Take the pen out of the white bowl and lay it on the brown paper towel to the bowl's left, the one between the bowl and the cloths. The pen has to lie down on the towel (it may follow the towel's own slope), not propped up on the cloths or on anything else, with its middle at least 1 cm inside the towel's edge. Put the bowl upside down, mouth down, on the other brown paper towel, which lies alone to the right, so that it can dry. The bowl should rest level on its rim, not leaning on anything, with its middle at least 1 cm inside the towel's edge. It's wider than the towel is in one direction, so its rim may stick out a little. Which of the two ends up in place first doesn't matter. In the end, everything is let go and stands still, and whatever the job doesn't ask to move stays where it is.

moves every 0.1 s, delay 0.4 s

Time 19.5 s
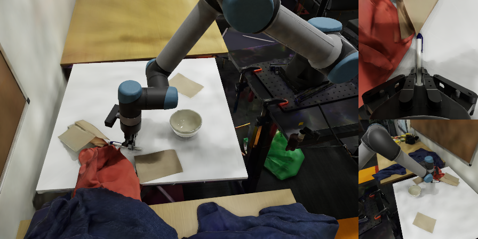C546 R453727428490599503526500597010

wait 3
R506498498
R511496497
R513495496
R516491495
R517488495
R517485495
R518482495
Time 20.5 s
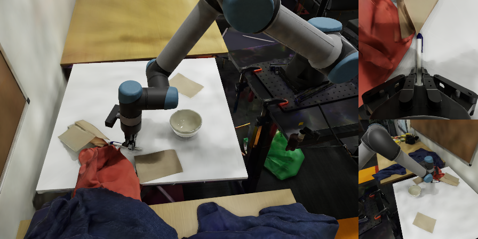C546 R454727427490599503525500597010

R514484495
R512481496
R510479496
R510477496
R510475496
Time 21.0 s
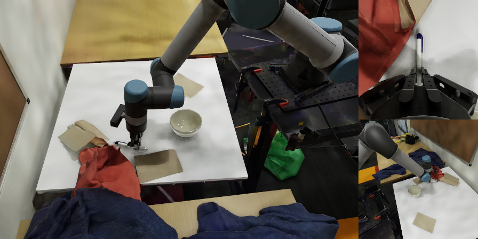C546 R460724426491600503525500597010

R510474497
R508478497
R506483498
R503488499
R501492499
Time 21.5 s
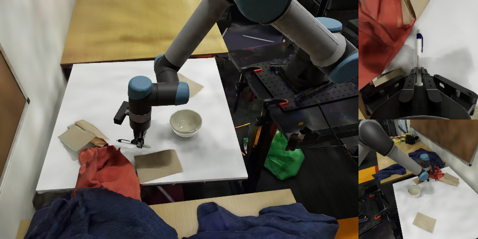C546 R463719425491600503525500597010

R500494500
R500495500
R500495500
R500497500
R500498500
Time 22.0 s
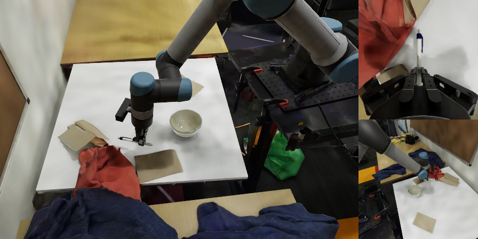C546 R464716425491600503525500597010

hold
hold
hold
hold
R505501497500497500490
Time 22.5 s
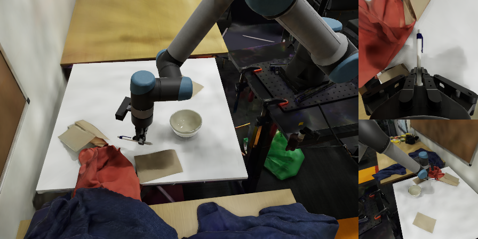C546 R464715425490599503525500597010

R511501495500494500490
R516501493500491500490
R516501493500491500490
R517501492500490500490
R518501491500489500490
R519501491500488500490
R520501490500487501490
R520501490500487501490
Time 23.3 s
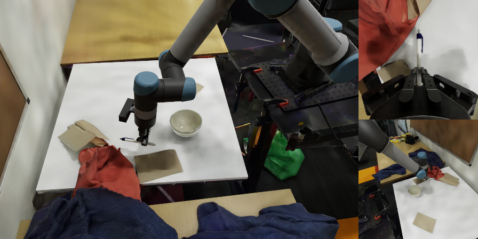C546 R468715423490600502519500598010

R519501489499487501490
R519501488499487500490
R519502487499486500490
R520502486500486500490
R517502488500488500490
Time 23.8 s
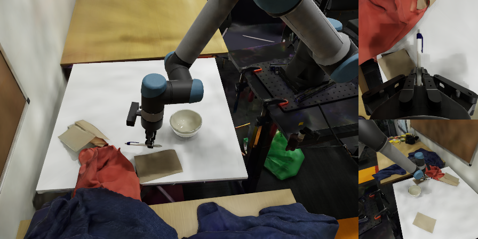C546 R473716421490599501508499600010

R517502487500487500490
R516502486500487500490
R516503485500486500490
R517503484500486501490
R513503487500488501490
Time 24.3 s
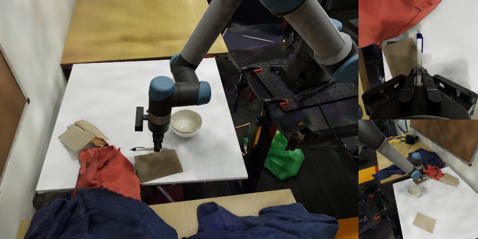C546 R480716417490600500493500600010

R512506487499489501490
R511510488499490500490
R511514488499490500490
R509514491500492500490
R507515494500495500490
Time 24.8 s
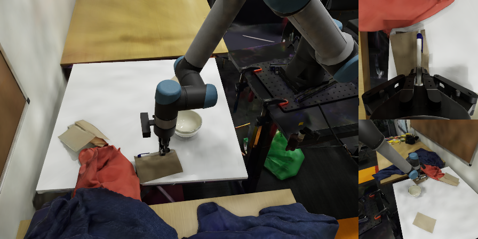C546 R485717413490599498479500598010

R504514496500497500490
R503513498
R502512499
R502510500
R501508500
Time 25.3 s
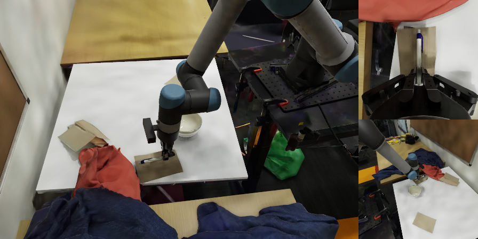C546 R487720410490599497472500596010

R501505500500500499518
R501504500500500499518
R501497500500500499518
R500491500500500500518
R500485500500500500509
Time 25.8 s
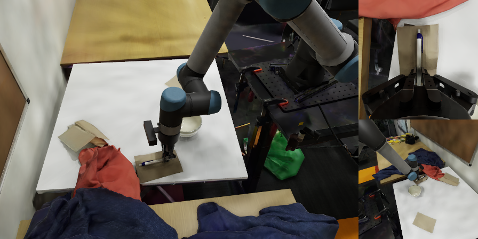C546 R487722410490599497471500596010

R500480500
R500477500
R500475500
R500474500
R500474500
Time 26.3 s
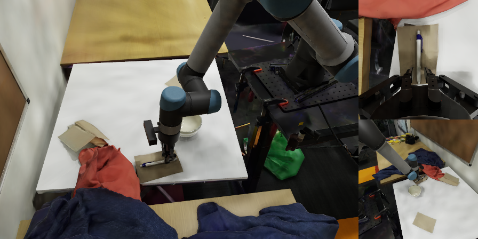C546 R487720410490599497471500596028

R500474500
R500478500
R500477500
R500477500
R500476500
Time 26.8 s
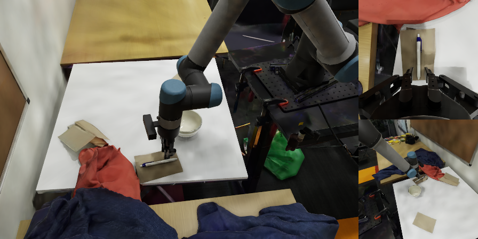C546 R487713410490599497471500596028

R500478500
R500484500
R500489500
R500493500
R500496500
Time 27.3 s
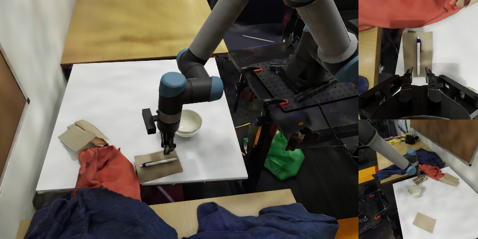C546 R487706410490599497471500596028

R500497500
hold
hold
hold
hold
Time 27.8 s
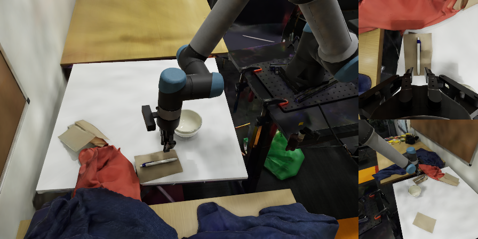C546 R487704410490599497471500596028

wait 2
R501502510499501499500
R503505538497503496500
R508508575494507493500
R517510613489511490500
R516508598490510491500
R527507613487513491500
R538505617484515492500
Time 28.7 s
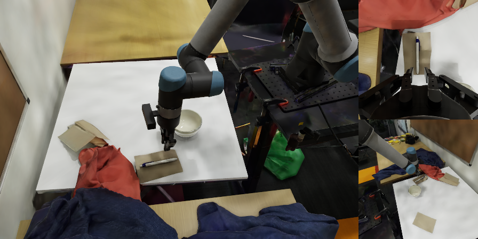C546 R488704415492600496472502596028

R548504618482517493500
R540502591485514495500
R540500577486513497500
R532499555489510499500
R522499537492507500500
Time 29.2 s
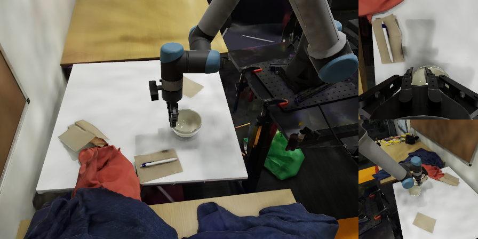C546 R494707445500599485484515598028

R513499523495505500500
R507499513497503500500
R502499507
R501500504
R500500503
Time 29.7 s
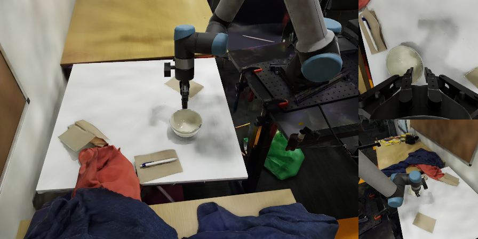C546 R506707468501596471497529596028

hold
hold
hold
hold
hold
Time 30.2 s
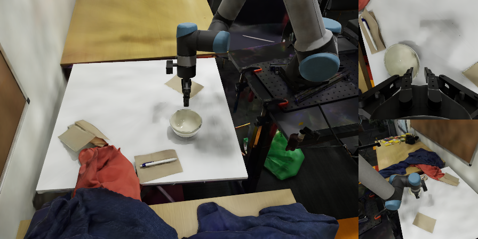C546 R507707469501595470499530595028

hold
R499506498
R498512496
R498517495
R498516495
R498518494
R499520493
R499519493
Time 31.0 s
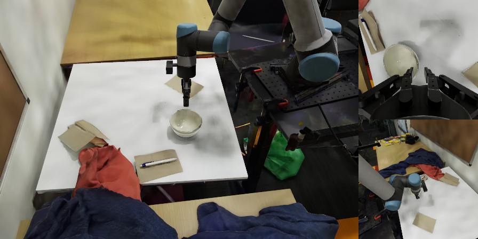C546 R506708469501595470499530595028

R499519493
R500518494
R500515494
R500512495
R500509496
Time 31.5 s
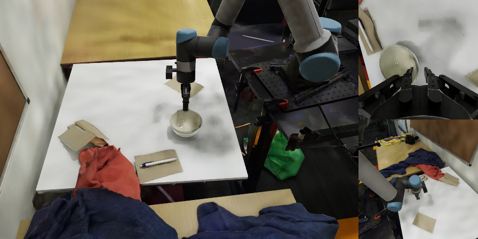C546 R506713468501595470499530595028

R499506497
R499504498500499500472
R499503498500499500472
R500502498500499500472
R500502498
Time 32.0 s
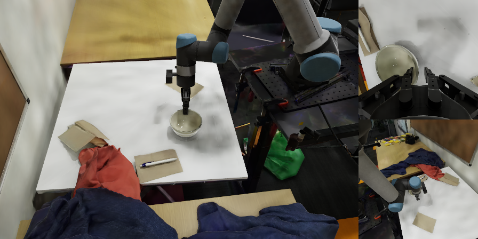C546 R506717467501595470499530595028

R500502498500500500487
R500502499500500500493
R501502499500500500493
R501502499500500500493
R501501499
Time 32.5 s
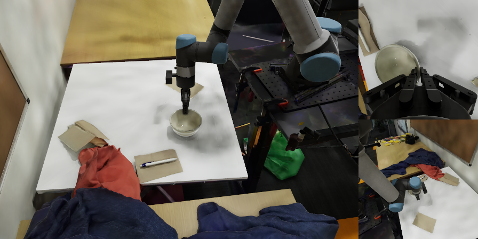C546 R506717466501595470498530595008

R501501499
R502501499
R502501499
R502495500501501499492
R502489501502501499492
R502484501503502499492
R501479502504502499493
R500479502504502500493
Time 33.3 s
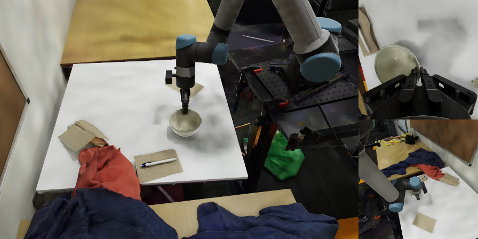C546 R506717466500595470498530595008

R499478504507504500493
R499477506511505499493
R499475507514507499493
R499478507513506499493
R499478507514507499493
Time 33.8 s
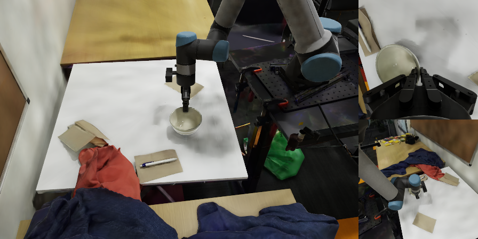C546 R506713467501596473501527596008

R499477508514507499493
R498476508515508499493
R498479507513507499493
R497478507514507499493
R497477508515508499493
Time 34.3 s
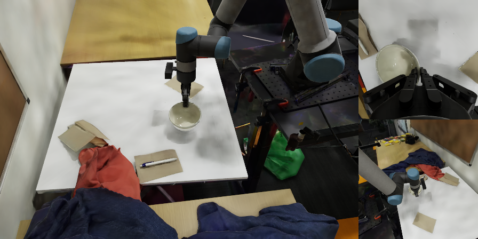C546 R507707469501599486507513599008

R497475509516508499493
R497478508513507499493
R498477508514507499493
R498476508514507499493
R498475508516508499493
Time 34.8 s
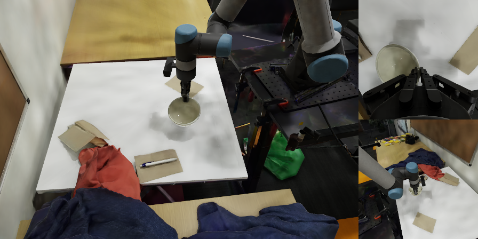C546 R507702471503600501515498599008

R498479506512506500493
R497484505509504500493
R497489503505503501493
R497492502503501501493
R497494501
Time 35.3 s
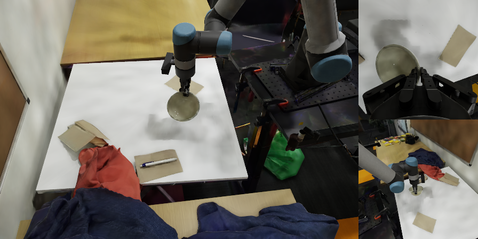C546 R507696473506599516522483596008

R498495501
R498496500
R499497500
R499498500
hold
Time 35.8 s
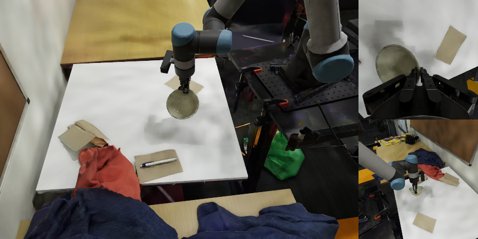C546 R506694474506598520524479595008

hold
hold
hold
R501502502500501499493
R502504508502504496493
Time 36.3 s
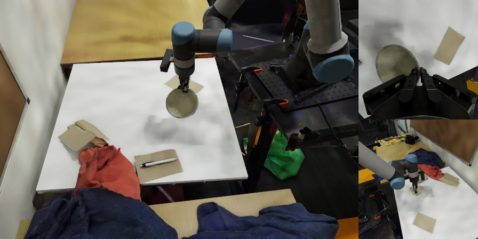C546 R506693474505598521524479595008

R503508516506508493493
R506511527510514488493
R508514538515518484493
R510514547520522480493
R511513555524524478493
R512509561529524476493
R511504565532523475493
R509499567535520475493
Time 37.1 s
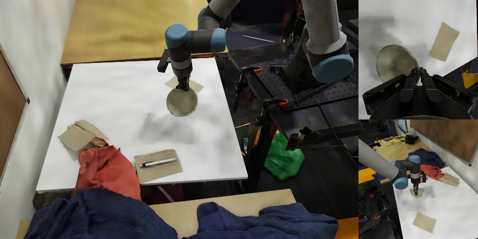C546 R507695480518594528532468589008

R505494568536517476493
R501490566537513478493
R496487563535509480493
R492486559533505482493
R489487553529501484493
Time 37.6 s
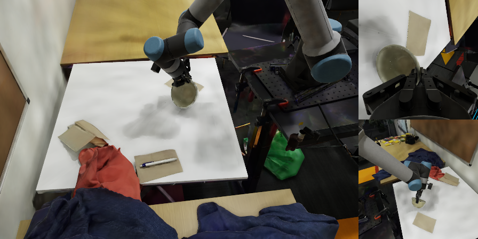C546 R510696499548574547539434564008

R487489546525499486493
R488492537520498489493
R490495527514498492493
R494498518509499495493
R497500511505499497493
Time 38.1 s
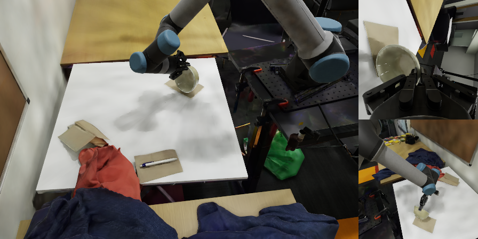C546 R508692516564544564528410534008

R499501506503500498493
R501502504
R501503502
R502503502
R501503502
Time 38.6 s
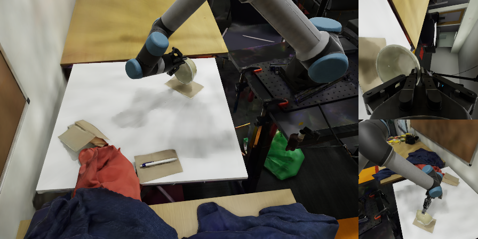C546 R505690522565532569522405523008

R501502501
hold
hold
hold
hold
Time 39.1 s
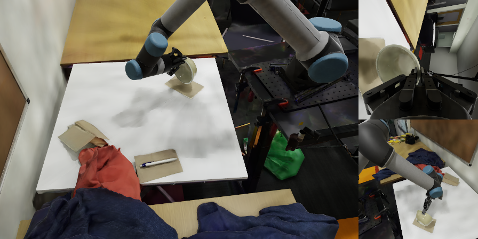C546 R505690523565531569521405522008

hold
R501503501505500496493
R503506502510500491493
R504509503514499486493
R504511504518499483493
R504512504519499482493
R504513503520499481493
R503511503518499483493
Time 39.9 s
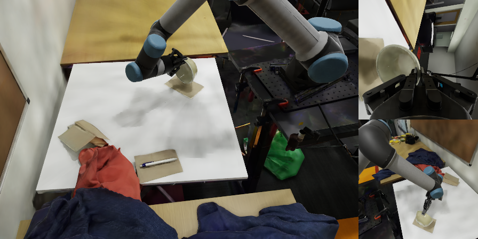C546 R506691523567526570518403519008

R502510502515499485493
R500510500511499490493
R499512499507499494493
R498512498504500497493
R498511497
